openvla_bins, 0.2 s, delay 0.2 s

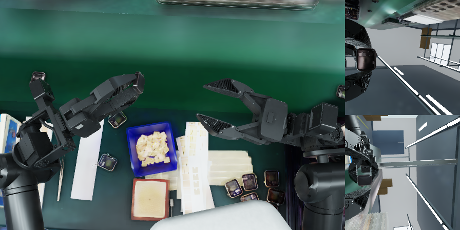R 60 -27 779, -94 -29 -15, 25 -93 27, 56. L -76 -67 836, 84 -54 -5, -23 -28 -93, 45. Camera 1089, 0 -25 -97

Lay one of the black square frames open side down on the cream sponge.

120 128 129 128 129 127 155 136 136 121 128 130 127 94
